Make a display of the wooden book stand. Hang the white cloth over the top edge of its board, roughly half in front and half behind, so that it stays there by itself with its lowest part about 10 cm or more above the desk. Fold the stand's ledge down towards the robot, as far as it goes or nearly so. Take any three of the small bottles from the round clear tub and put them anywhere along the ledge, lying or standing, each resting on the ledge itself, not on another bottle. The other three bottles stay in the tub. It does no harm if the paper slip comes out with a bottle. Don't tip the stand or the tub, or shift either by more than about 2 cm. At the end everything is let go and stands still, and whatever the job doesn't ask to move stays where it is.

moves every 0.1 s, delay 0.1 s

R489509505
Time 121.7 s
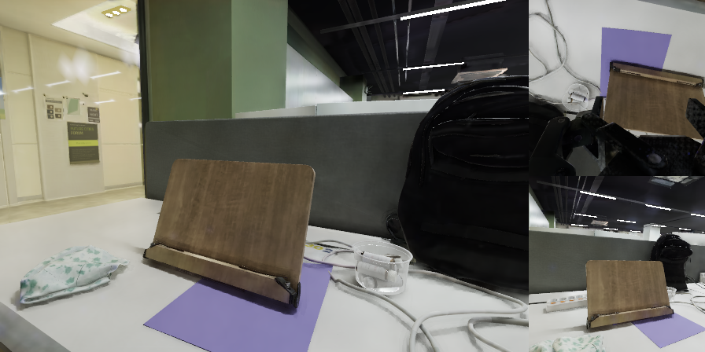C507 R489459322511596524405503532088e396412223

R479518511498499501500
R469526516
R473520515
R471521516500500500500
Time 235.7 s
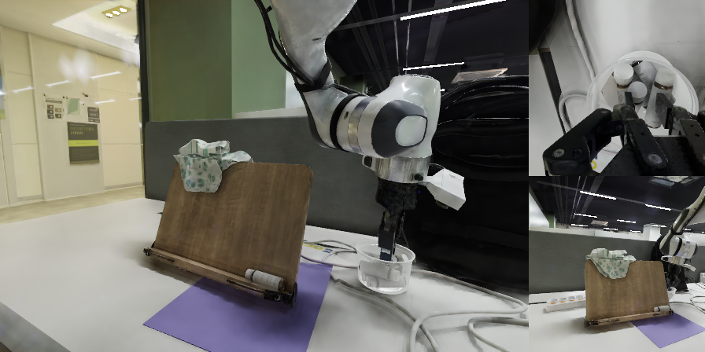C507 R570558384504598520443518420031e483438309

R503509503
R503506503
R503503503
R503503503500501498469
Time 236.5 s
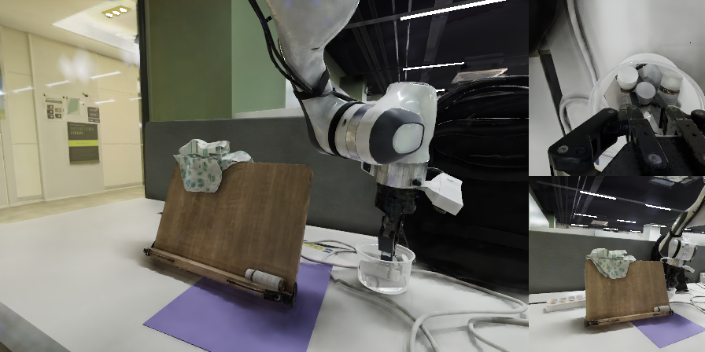C507 R570560385506598519442519421020e483440310

R500502500500500500479
R500502500
R500502500
R500502499
R500502500
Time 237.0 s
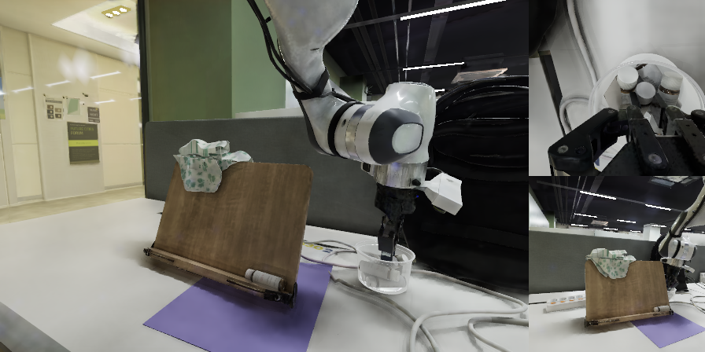C507 R570560385506598519442519421020e483440311

R500502500
R500502500
R500502500
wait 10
R499500500
R498498500
R498496501
R497495501
R497493501
R496491501
R496491501
R496491501
R496491501
R496491501
R496491501
R496491501
R497492500
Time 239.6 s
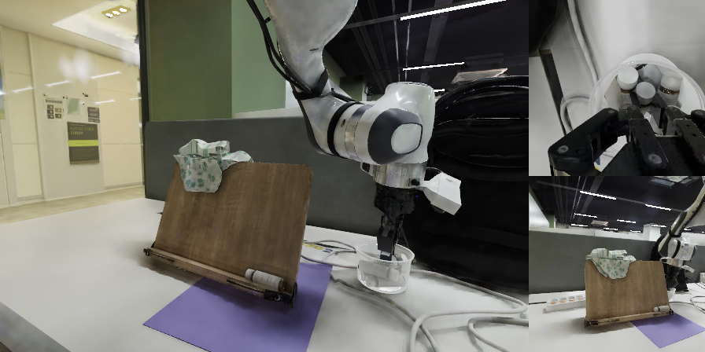C507 R570559386506598520442519421020e483440311

R498493498
R498495496
R497497495
R497499495
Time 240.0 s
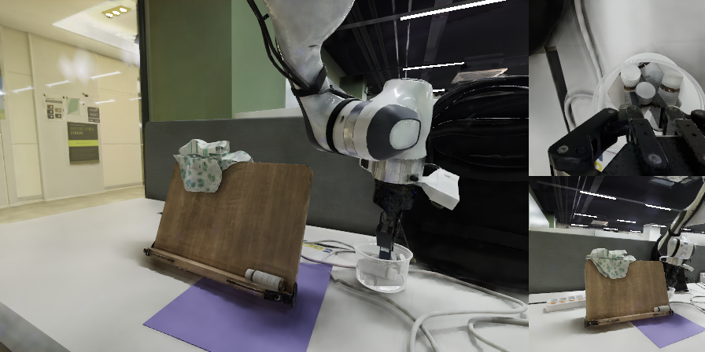C507 R570558387506598520443520421020e482439311

R498500496
R499501497
hold
hold
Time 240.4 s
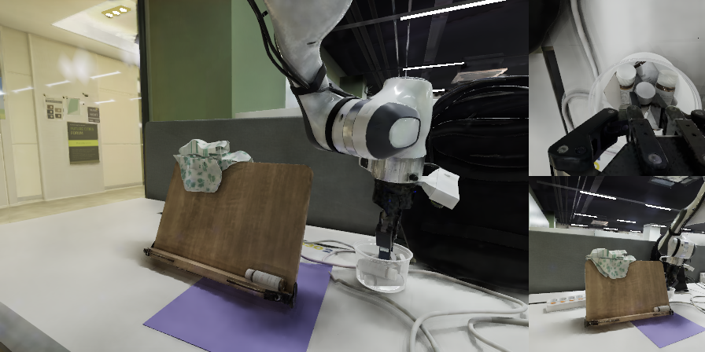C507 R569558386506598519442519420020e482438311

hold
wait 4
R501495501
R502490500
R504486498
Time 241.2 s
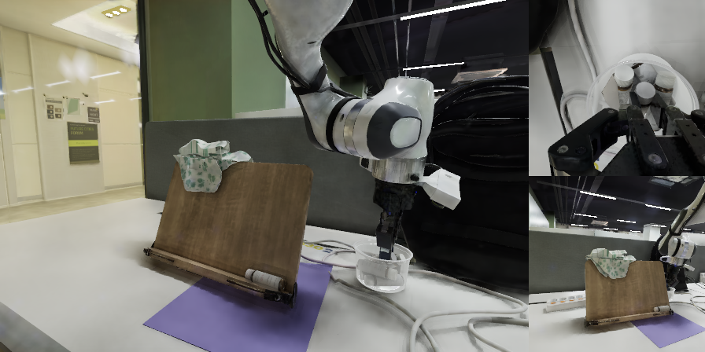C507 R570557385506598519442519421020e482438310

R504484497
R504482496
R503480495
R501476494
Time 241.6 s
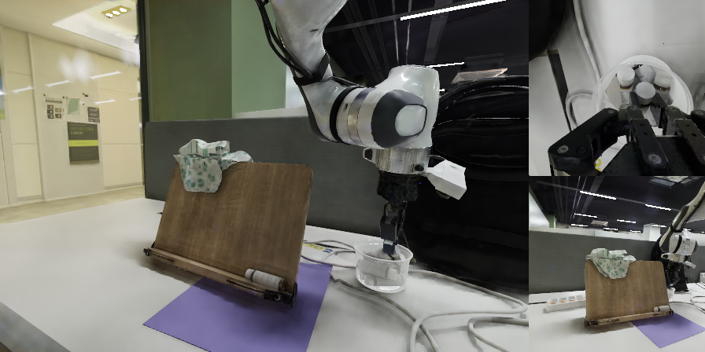C507 R571553384506598519442519421020e481436309

R500472492
R498463492
R497456492
R483456486501499501490
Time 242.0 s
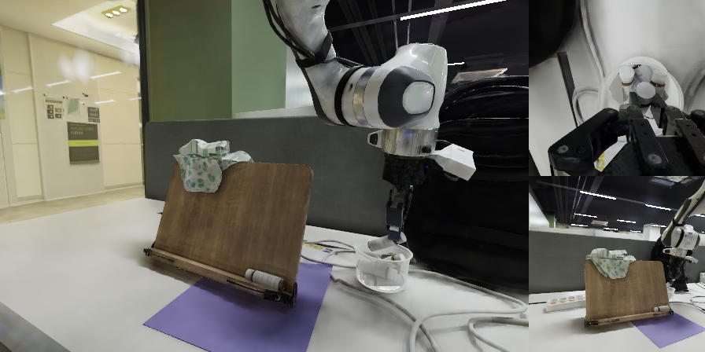C507 R572544382506598519442519421020e479431307

R470458480502498502490
R459474473502498502490
R454487468502498502490
R452497466502498502490
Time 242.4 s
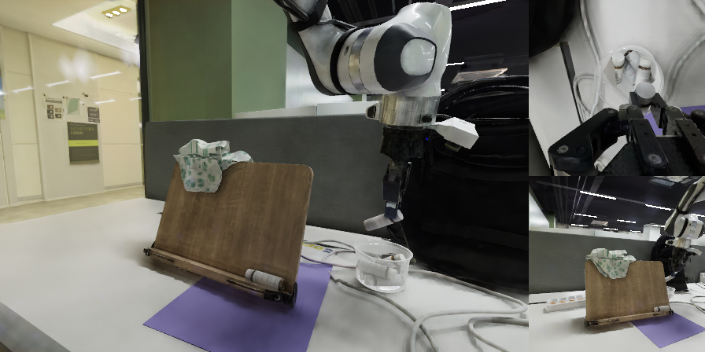C507 R566532378503598521442519421020e474421302

R465501474
R466502475
R466501476502499499490
R463500474503498499490
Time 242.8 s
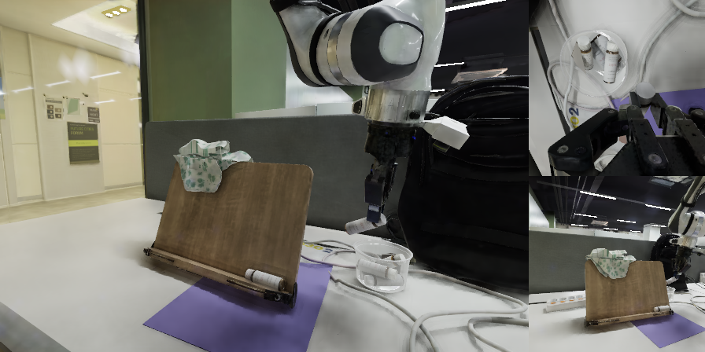C507 R554533370499598521442517420020e468413297

R472498479503498498490
R472497477503499498490
R470497476503499498490
R465497474503499498490
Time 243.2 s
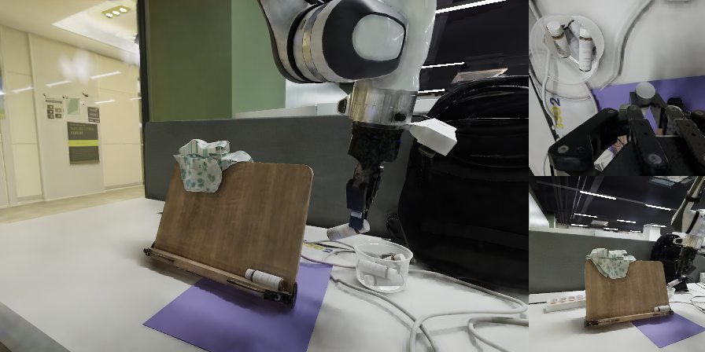C507 R544534363497597523443517420020e462407293

R474497480503499497490
R472496480503499497490
R469496481503498497490
R465497479503498498490
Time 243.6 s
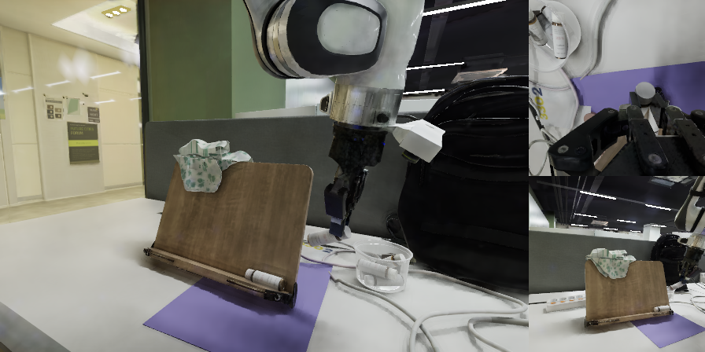C507 R533534356495597525443518420020e455403289

R474496484502498497490
R472496492503498498490
R469497501504498499490
R463498506505497500490
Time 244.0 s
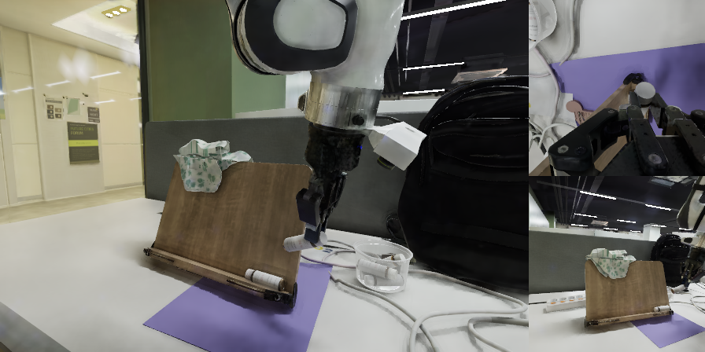C507 R521535352491596528444518419020e448399287

R474498506504498499490
R475498511504498499490
R475498518505497499490
R471499525505497500490
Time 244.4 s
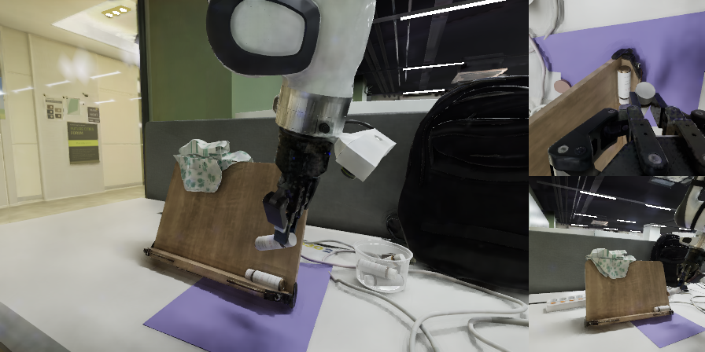C507 R511536353487594531445519419020e444397286

R478498522504497499490
R477498523504497499490
R475499525505497499490
R471499528506497500490
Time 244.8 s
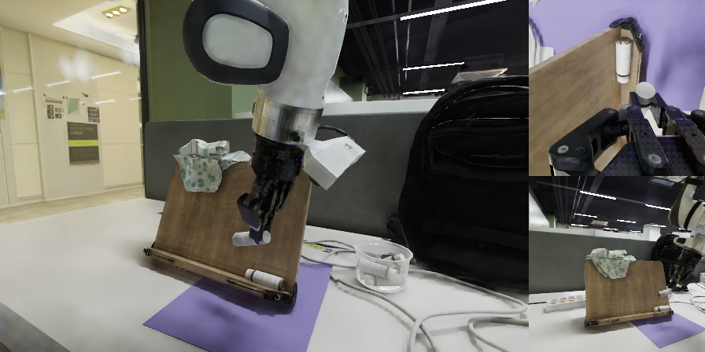C507 R499537360482592535446521418020e442397288

R479499523504498499490
R479502524504497499490
R478506526505497499490
R475510530506497500490
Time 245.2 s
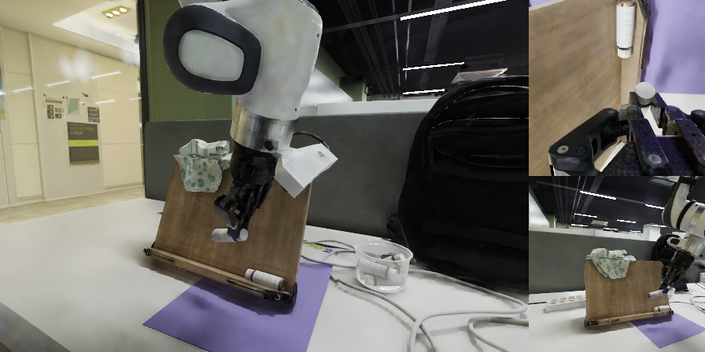C507 R490538365478590538448522418020e441397289

R483510524504498500490
R494520521502498499490
R505527519
R510532518
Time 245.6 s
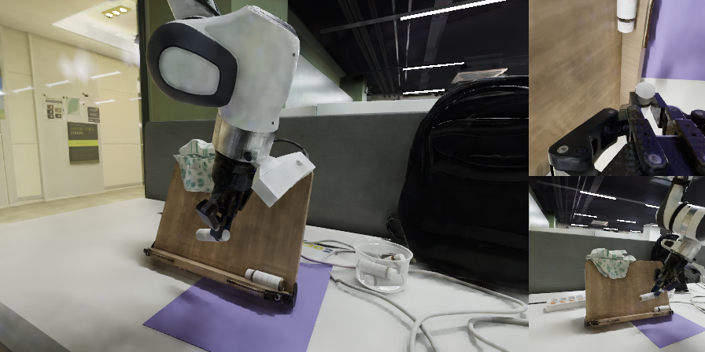C507 R483542370476588540449523417020e442398291

R511531520
R512528522
R512520522502500498490
R512516522502500498490e530516508
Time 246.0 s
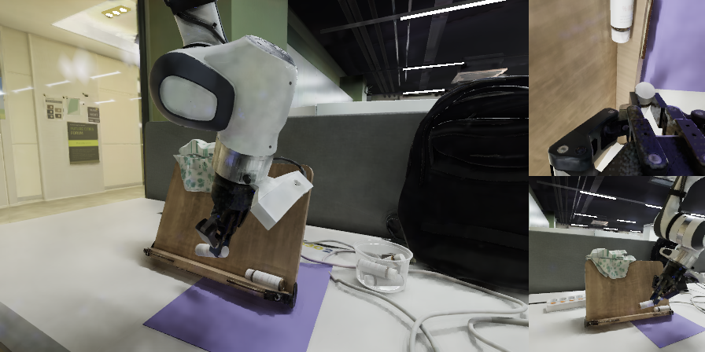C507 R482550370475588539449523417020e449401295

R513513520502501497490e528515505
R513512519502500497490
R514512516
R514512516
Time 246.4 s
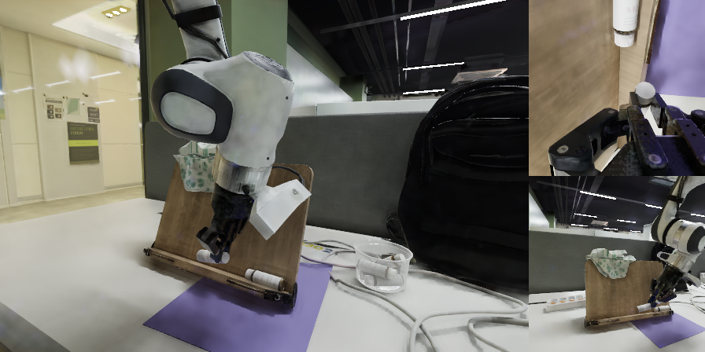C507 R482553372476589540449523417020e453403296

R514512516
R514509515e526514499
R513507514e523512498
R513504513
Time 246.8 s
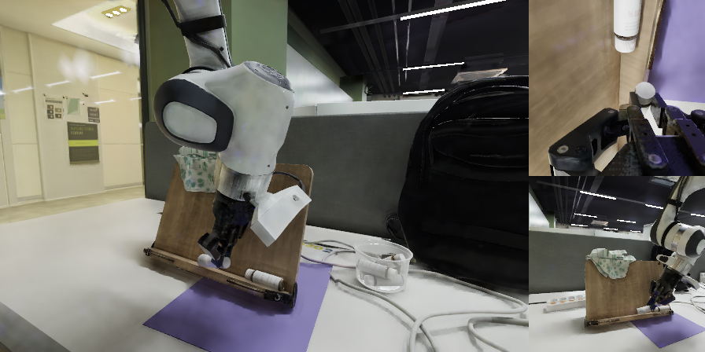C507 R483556373476589540450524417020e457405296

R513503513
R513501514
R512501514
R509501512
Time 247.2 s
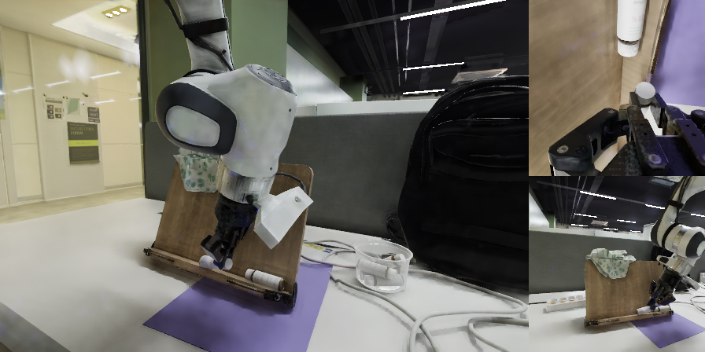C507 R484556374477589540451525417020e459406295

R506501508
R503501504
hold
hold
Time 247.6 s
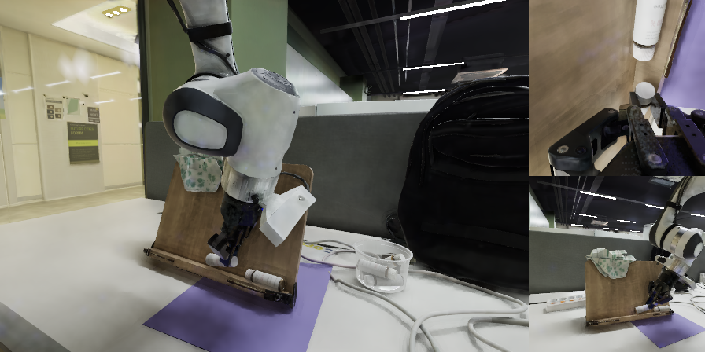C507 R486557377477588541450526417020e461408296

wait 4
R499499498
R499499498
R499499498
R499499498
R499499498500500500514
R499499498500500500508
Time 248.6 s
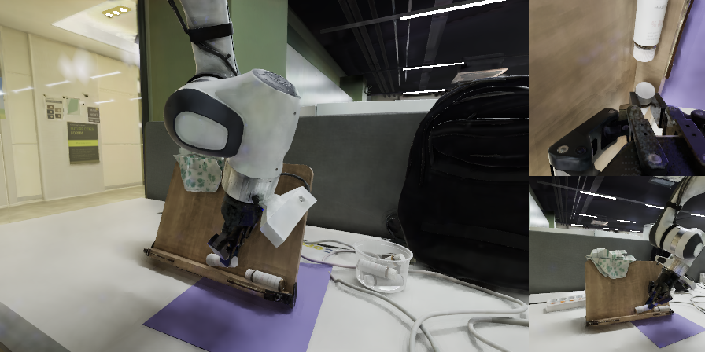C507 R486557377477588541450526417020e461408296

R499499498500500500508
R499499498
R499499498
hold
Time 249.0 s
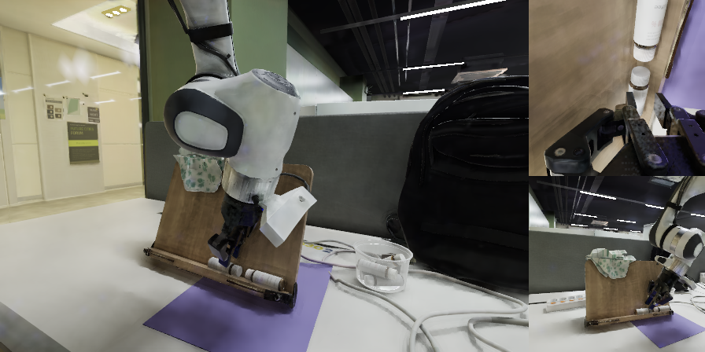C507 R486557377477588541450526417027e461408296

hold
hold
hold
hold
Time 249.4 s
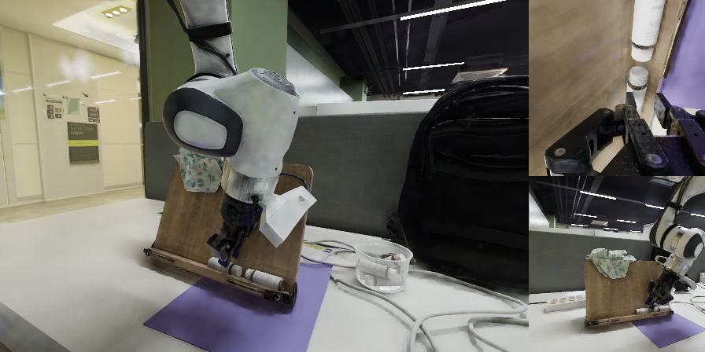C507 R486556376478588541450526417027e460407295

R497478496
R494457491
R501444482497501501500
R509439473494502500500
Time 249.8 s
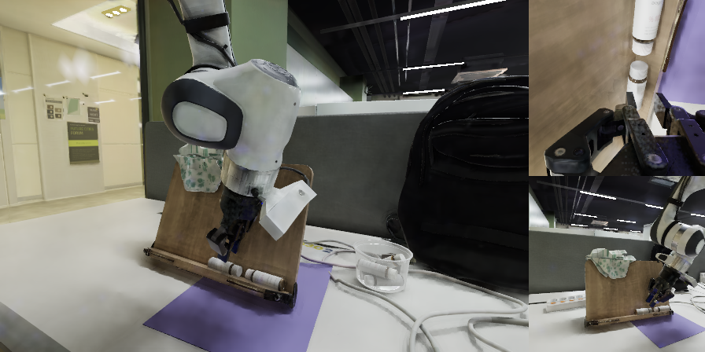C507 R486552376477588541450526417027e457405294

R521457467488503499508
R530476464484504499508
R532493466483504500506
R536504470483504501500
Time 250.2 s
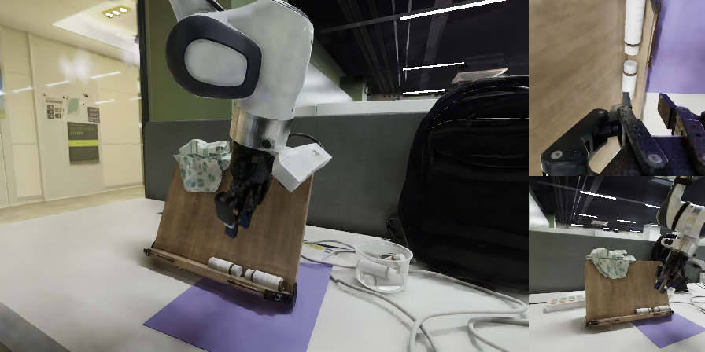C507 R492539367480593532448518416036e444398289

R539508475484504501500
R543509479484505501500
R545511482484505501500
R546513484484504502500
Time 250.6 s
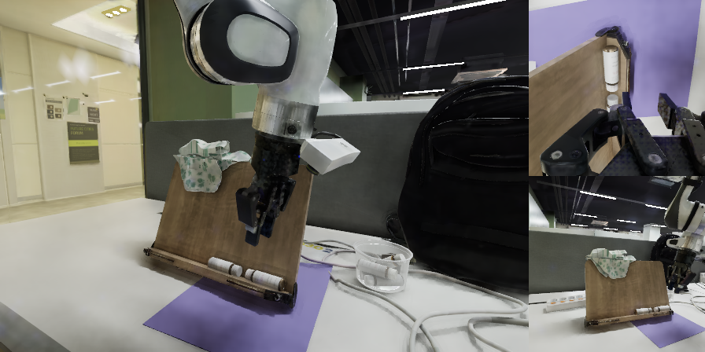C507 R503539356483597517444505417036e446398288

R546515486484504502500
R549516494484504502500
R553517500484504501500
R549517506486504501500
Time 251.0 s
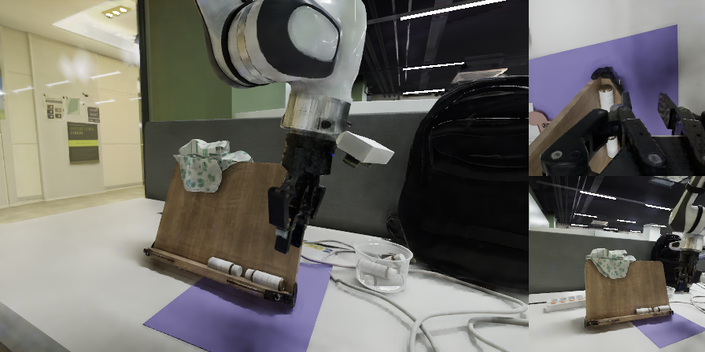C507 R516540350484599500440491420036e454402289

R548517516489503502500
R547517525491502502500
R548517530492501501500
R549517534492501501500
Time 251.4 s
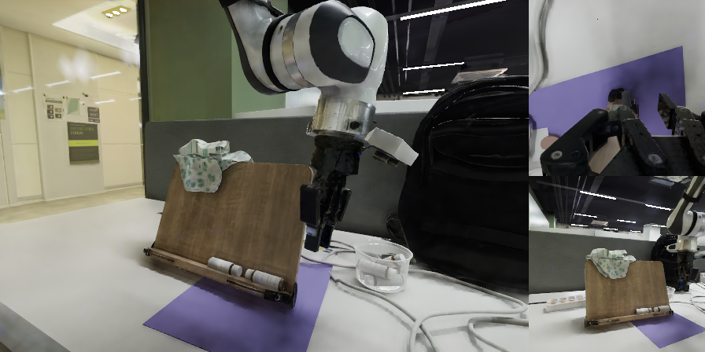C507 R526540353484599494438485423036e462407293

R548518535492501501500
R548519536492501501500
R548520536492501501500
R549521536492501500500
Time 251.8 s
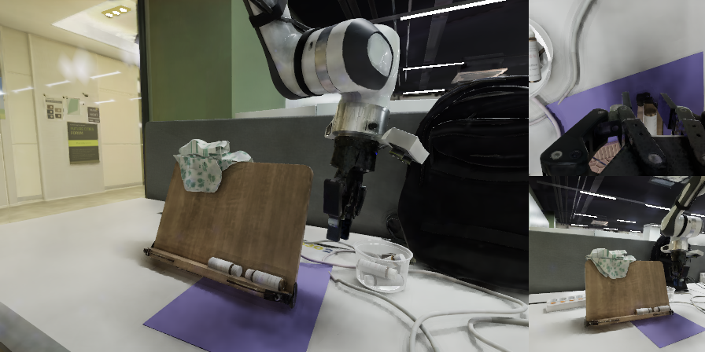C507 R537540363484598489438481424036e470416300

R549521536492501500500
R549522535492501500500
R549523535492502500500
R547523533492502500500
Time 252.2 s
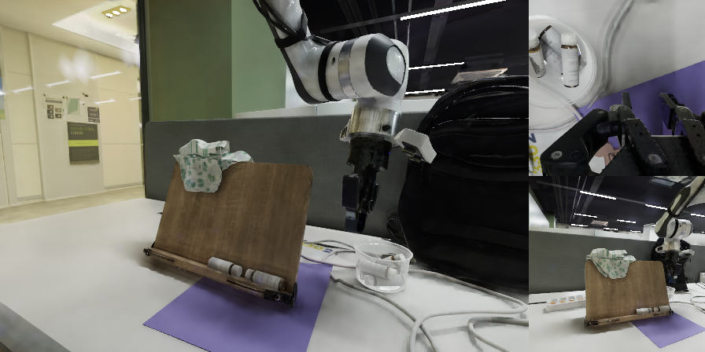C507 R548540373483597485437478425036e477429308

R539524526493501499500
R535525522493501499500
R530525519493501498500
R528523517494501498500
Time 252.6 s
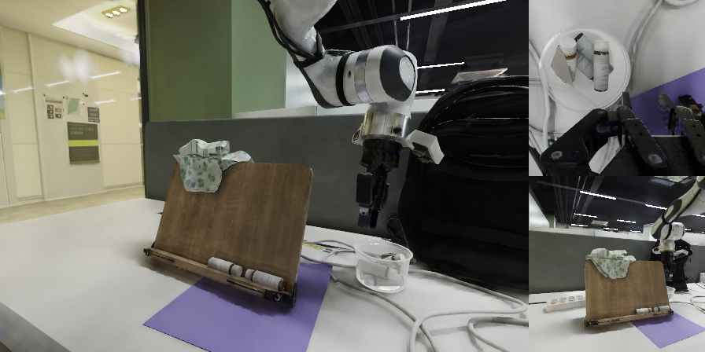C507 R557540381481596481437473427036e482448316

R524523514496500495500
R523519512499500493500
R519511508499499493500
R511511501498499496500e497541508
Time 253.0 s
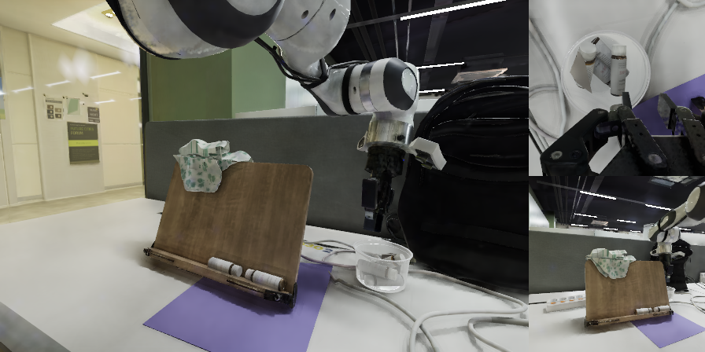C507 R561543385482596481435473429036e484464321

R506514497497498497500e497534507
R502518497497499499500
R502520495
R502519496
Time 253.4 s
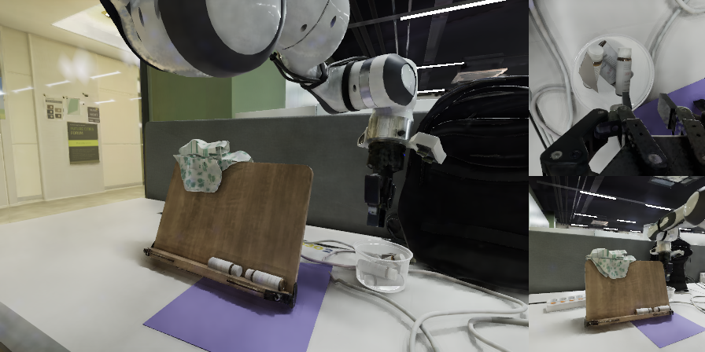C507 R563543385484597479436474428036e483469322

R502513499
R501506501
R501499502
R501495502
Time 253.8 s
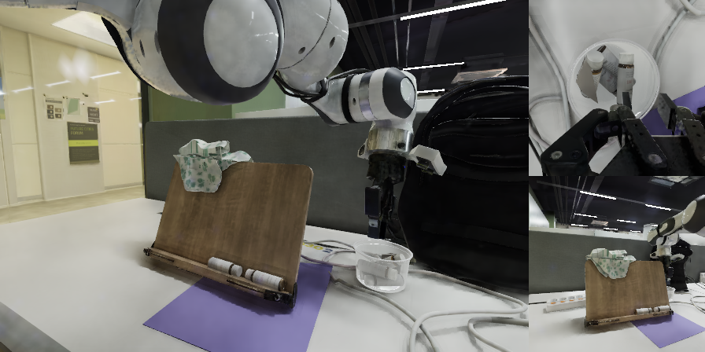C507 R563547384485596478436473428036e483474323

R501494501
R500497499
hold
hold
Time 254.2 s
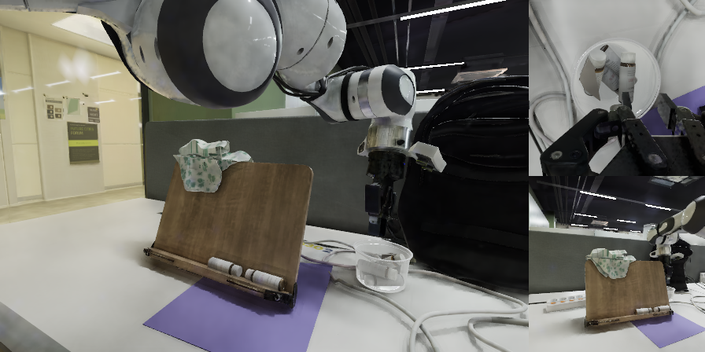C507 R564546385485597479435474428036e483474323

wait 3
R500506499501500499500
R502508501
R501508501503500498500
R503510502504500497500e507446484
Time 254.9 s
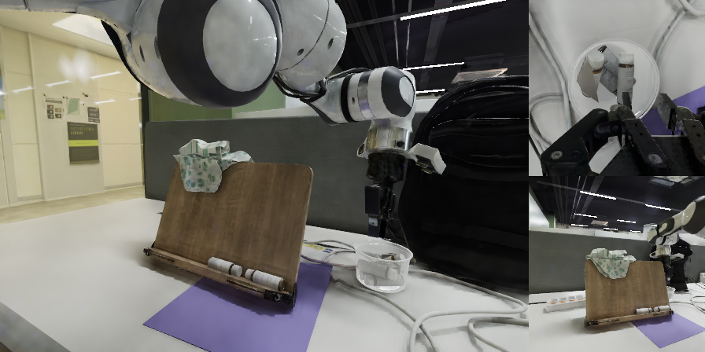C507 R563547385485596478436473428036e482476324

R503509503504500497500e507444484
R503512502505500496500e509433480
R506516496506503497500e515422473
R509519489506506498500e523414464
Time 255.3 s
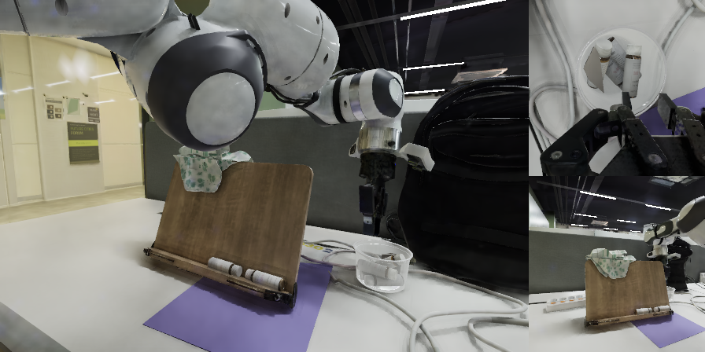C507 R562546389490597478439476425036e478479328

R511524483506507499500e530408455
R509527479505508500500e538407448
R507527478504508501500e544409442
R504526479503507502500e548413438
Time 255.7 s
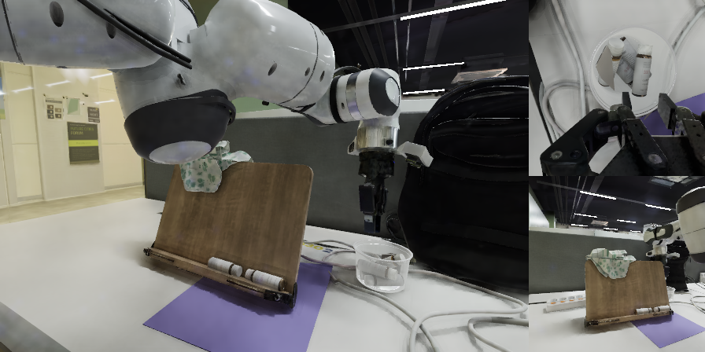C507 R564546391494598481438481424036e473477333

R501524480502506502500e551419435
R498523481502505503500e553427434
R496522481501504503500e553436434
R493523482501504504500e552446435
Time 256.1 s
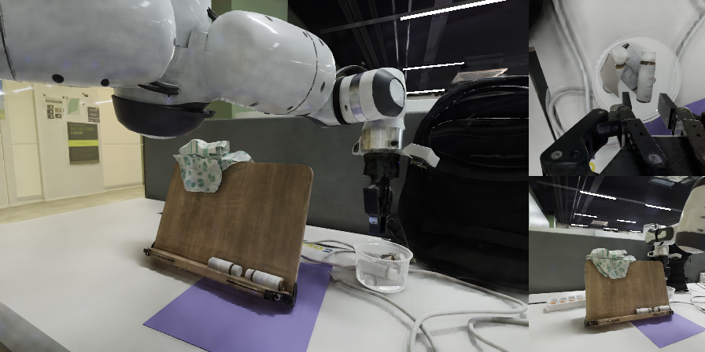C507 R567546390495599484435484425036e473468333

R491525482500503504500e550455437
R489526482500502505500e547464441
R487527483499501505500e543472445
R486528484499500506500e538479451
